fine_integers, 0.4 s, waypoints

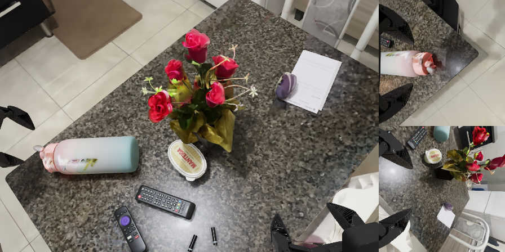R 265 -348 219, 78 19 -59, 23 -97 0, 92. L 429 314 133, 1 -26 -97, 100 4 0, 92. Camera 127 -206 810, 47 12 -88, 5 -99 -11
26488,-34762,21858,-26954,-3130,-13624,9240,42919,31410,13250,20334,21247,-2692,9240

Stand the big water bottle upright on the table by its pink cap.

26488,-34762,21858,-26954,-3130,-13624,9240,43082,29185,4116,20358,21254,-2684,9240
